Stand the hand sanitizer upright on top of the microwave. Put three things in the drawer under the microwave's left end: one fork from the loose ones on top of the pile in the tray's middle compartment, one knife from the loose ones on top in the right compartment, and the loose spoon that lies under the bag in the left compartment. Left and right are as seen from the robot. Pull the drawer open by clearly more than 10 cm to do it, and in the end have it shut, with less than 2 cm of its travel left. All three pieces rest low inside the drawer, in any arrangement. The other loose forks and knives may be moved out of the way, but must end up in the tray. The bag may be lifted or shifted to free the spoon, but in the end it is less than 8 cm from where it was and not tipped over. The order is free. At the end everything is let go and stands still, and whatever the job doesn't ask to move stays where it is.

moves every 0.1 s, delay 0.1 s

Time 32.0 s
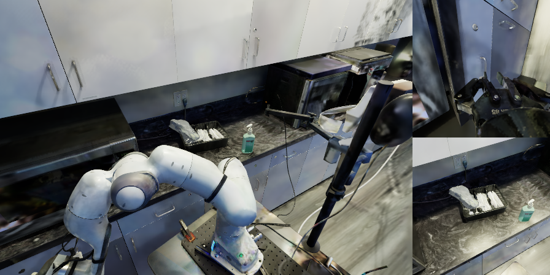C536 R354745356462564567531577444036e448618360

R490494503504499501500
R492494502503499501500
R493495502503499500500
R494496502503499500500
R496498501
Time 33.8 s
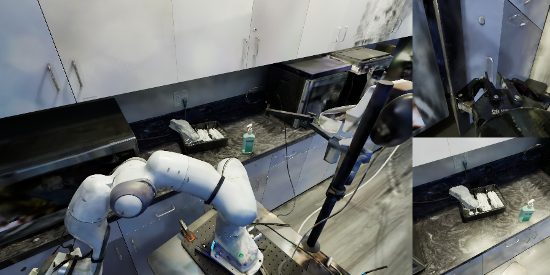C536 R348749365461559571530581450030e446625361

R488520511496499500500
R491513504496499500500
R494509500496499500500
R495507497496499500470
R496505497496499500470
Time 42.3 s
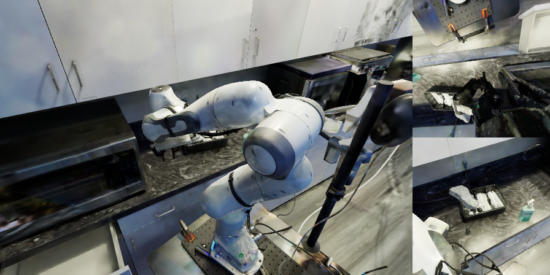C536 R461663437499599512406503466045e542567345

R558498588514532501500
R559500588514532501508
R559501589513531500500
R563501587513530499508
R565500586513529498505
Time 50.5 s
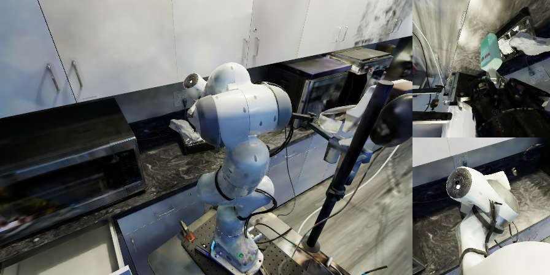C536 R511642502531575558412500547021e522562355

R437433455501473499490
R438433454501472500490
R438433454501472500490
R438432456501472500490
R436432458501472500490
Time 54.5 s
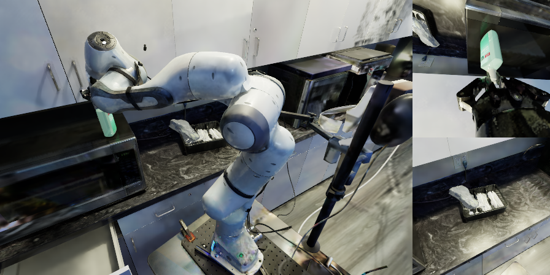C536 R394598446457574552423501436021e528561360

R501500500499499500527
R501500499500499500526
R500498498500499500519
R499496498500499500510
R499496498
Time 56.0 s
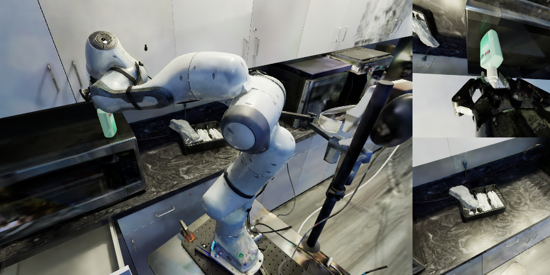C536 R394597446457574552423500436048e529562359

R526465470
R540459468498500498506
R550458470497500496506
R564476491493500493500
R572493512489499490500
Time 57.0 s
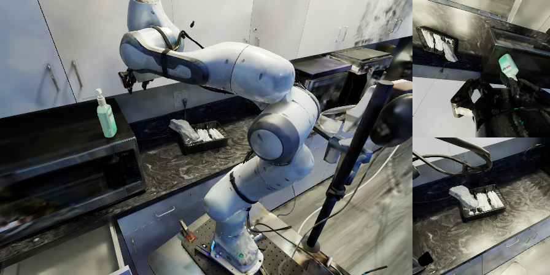C536 R436588448470589534426501433054e545565354

R560557544491489487500
R553569543493487488494
R550577543496486489494
R547580544498486490493
R546581546501485491500
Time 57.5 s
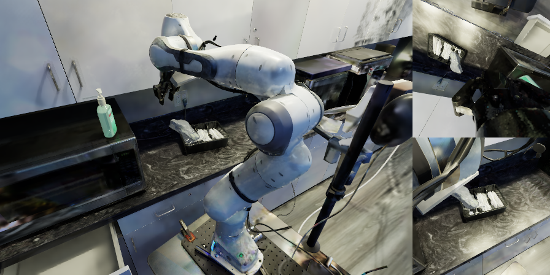C536 R458610464479596519438502422048e547564359

R547581548502485491495
R548581549502485490500
R548581550502485490495
R548581550502484490500
R549581551502484489495
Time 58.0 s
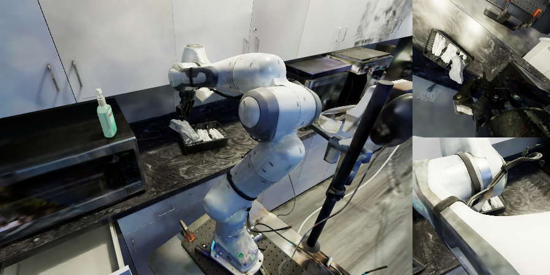C536 R475639480483598514456505410041e544563367

R549582551502484489500
R547581555502484489500
R544580558502485489500
R535576566501485491500
R528572575501486491500
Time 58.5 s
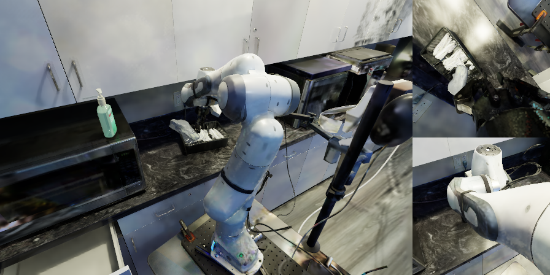C536 R494670498489599511478508403037e530563385

R518563584502487492500
R512557589502488492500
R509549582502490492500
R507543573501492493500
R505533555501495495500
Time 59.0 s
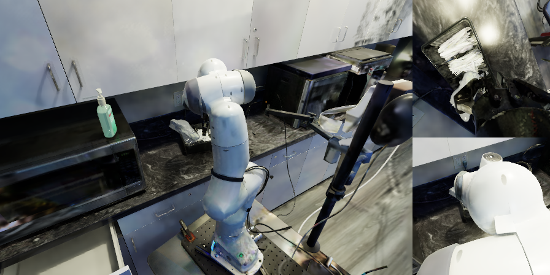C536 R498687521492599511492510401037e510569406

R504523540500497497500
R503513525
R502506515
R501503508
R500502504
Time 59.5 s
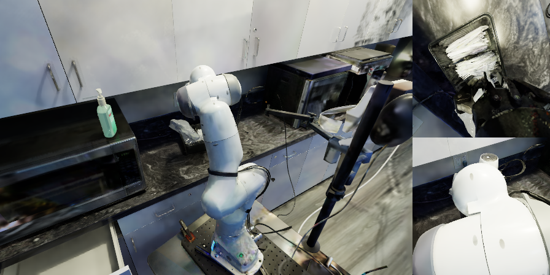C536 R499693532495599512496512401037e502578417

R500503503
R501503502
R501503502
R501502501
hold
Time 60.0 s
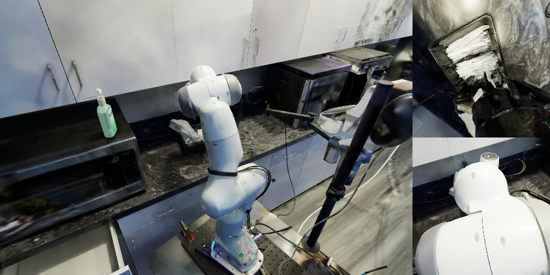C536 R500694533495599511496511401037e503578418

hold
hold
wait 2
R501504501498500499494
R502508503496500498494
R505517507493499496491
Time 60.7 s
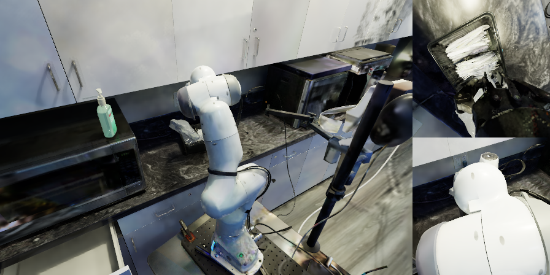C536 R499694533495599510496510401033e502579419

R508525511491499495500
R508528512493499495495
R507528512495499495500
R505524509497499496500
R502518506499499498500
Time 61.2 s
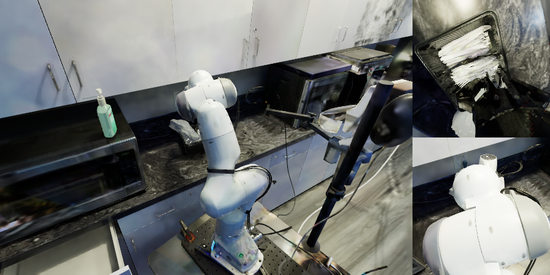C536 R501702534498600501497501400026e500585425

R501510505
R501503504
R501499504
R500498503
R500499503
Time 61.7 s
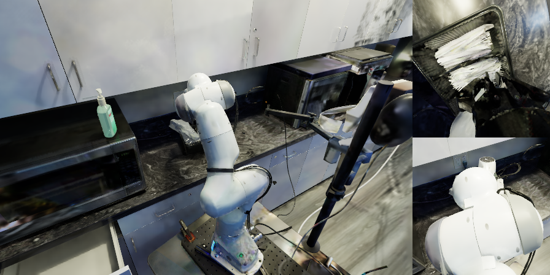C536 R502706535500600500498500400026e499588428

R500499502
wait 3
R500500501500500500474
R500500501500500499474
R500500501500500499477
R500501500500500499486
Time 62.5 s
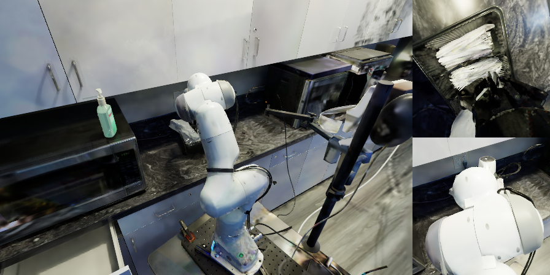C536 R501706536500600500498500400011e499588428

R501501500500500499491
R501501500500500499491
R501501500500500499491
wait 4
R501496500500500501491
R502491500500500503491
R510487500500500503491
R519483500500500504491
R528480498500499505491
R533477496499499506491
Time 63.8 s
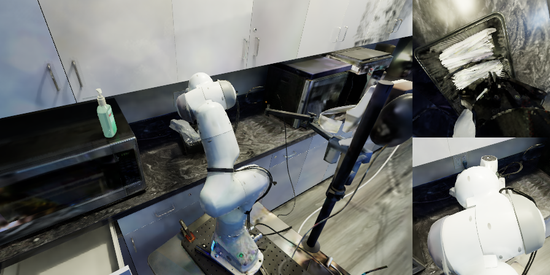C536 R505705537499600501497501400009e501588428

R538473493499499510491
R540471491499498514491
R535468481499497516491
R529465471500497517491
R514463459500497516491
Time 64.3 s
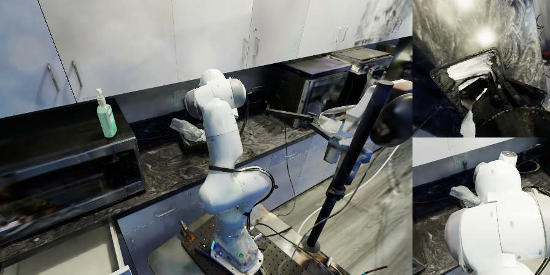C536 R522699537492600500499500400009e509585428

R501463449500496514491
R490469451500496512491
R486475456500497510491
R487484466500498508491
R489490474499498506491
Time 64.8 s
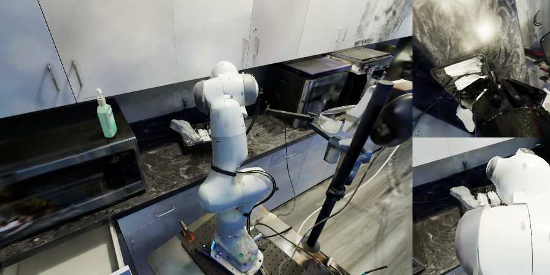C536 R527689527482598501502501400009e516576420

R491494481499498504491
R492496485499498503491
R493496486499499503491
R494495487500499503491
R495495488500499503491
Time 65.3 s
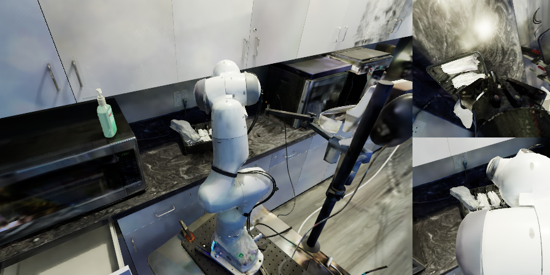C536 R525689524480598500502500400009e517574417

R496494491
R497496495
R498498498
hold
R499502502
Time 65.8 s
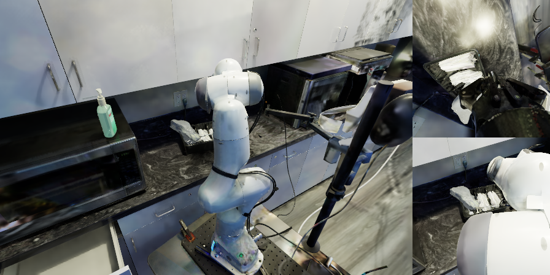C536 R524687521478597500503501400009e518572414

R499502503
R500502503
R500502503
R501502503
R501502503
R501502503
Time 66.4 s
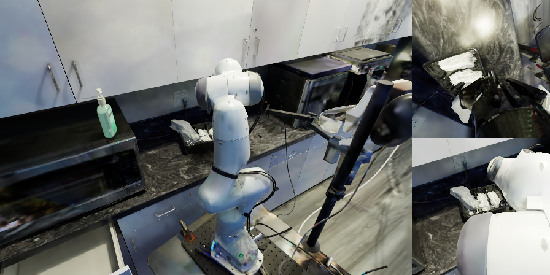C536 R524687521477597500503500400009e518572414

R501502503
R498501497
R494500492500499499491
R484498476500498498491
R475496459500496498491
R464492438501495497491
R457487424502495496491
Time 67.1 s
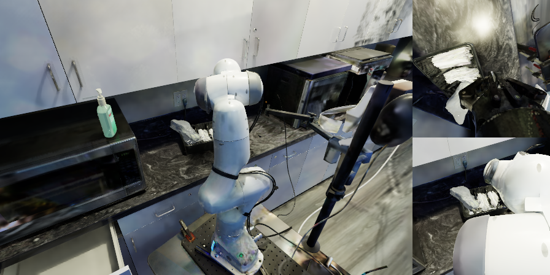C536 R519688516478597497507498400009e518571411

R452483413503495496491
R449482408503495497491
R449483406504495497491
R450485407505496496491
R451487408506496495491
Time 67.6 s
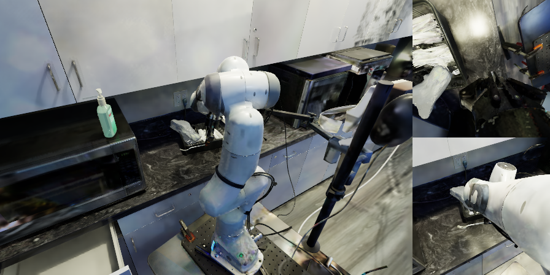C536 R500685488482598493515496401009e525563389

R452490410507496494491
R452493412508496493491
R453496415509496492491
R454499417510497490491
R455502420511498488491
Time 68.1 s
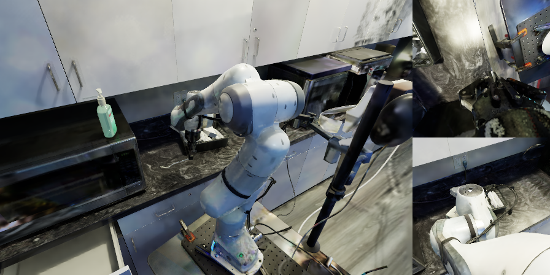C536 R479683455491599493523496403009e534561367

R454507424512498487491
R454511427512499487491
R452517432511499489491
R449521436510500492491
R444527441507501496491
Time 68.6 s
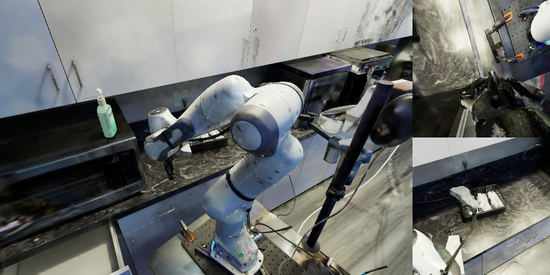C536 R459686424506600502528501404009e535562358

R438532444505502500491
R432537447501502504491
R426540447498503506491
R423542447496504509491
R420544447495504511491
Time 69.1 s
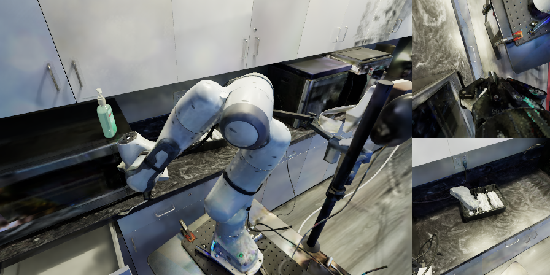C536 R438697402505600508529506404009e523561364

R420546447494504512491
R420547447494503512491
R420547447494503512491
R419548445494503512491
R419548444493503513491
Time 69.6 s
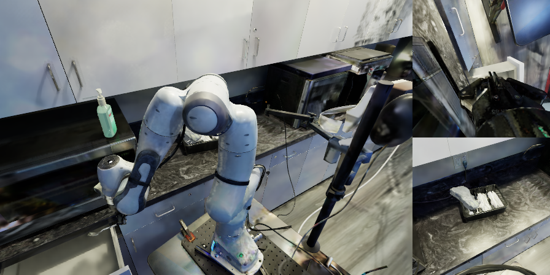C536 R411711382490600502526505404009e498566378

R419549445494503513491
R420552447494502512491
R421553448495502511491
R423558452496501510491
R425562455497501509491
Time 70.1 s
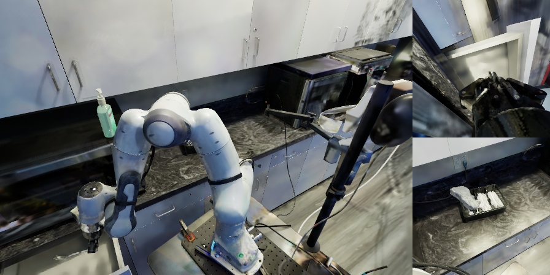C536 R385727362477597495523501403009e472581381

R432564462498501507491
R439565468499500505491
R449557476500500504491
R457548482500500504491
R468538488500501504491
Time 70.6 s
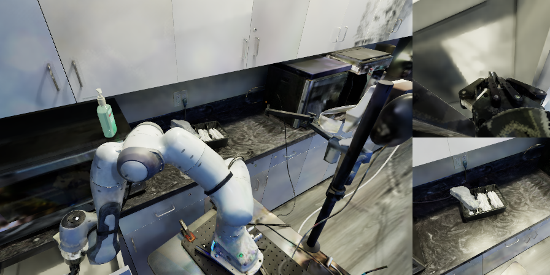C536 R366749350473596493523500403009e453603374

R477531492500501503491
R484523494500501503491
R488518495500501503491
R491510496500501503491
R493505496500500503491
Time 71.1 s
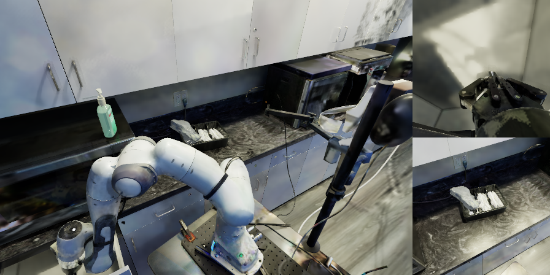C536 R361760348472596494523500403009e448614371

R495502496
R496501496
R496501496
R496501496
R497500496
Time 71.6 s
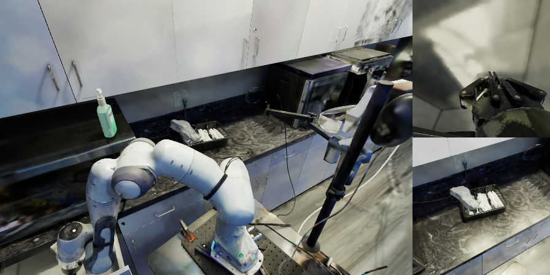C536 R360761348471596494522500403009e448616371

R498500497
R499499498
hold
hold
hold
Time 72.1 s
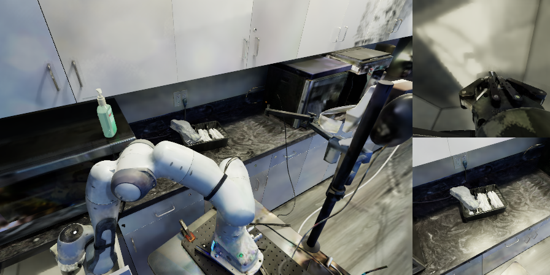C536 R359761347470595494523501403008e447616370

hold
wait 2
R500499500500500500516
R500499500500500500516
R500499500500500500515
R500499501500500500507
